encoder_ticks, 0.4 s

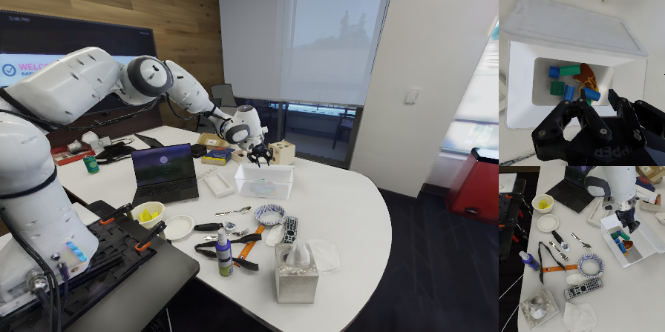R joints 2 62 -19 -77 35 156 118, 795 -185 173, 38 -7 -92, 41 -88 24, 45. Camera -55 -627 654, 75 47 -46, 52 -85 -2
2070,2752,1835,1176,2446,3826,3387,45

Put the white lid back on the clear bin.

2052,2740,1875,1167,2553,3848,3167,46
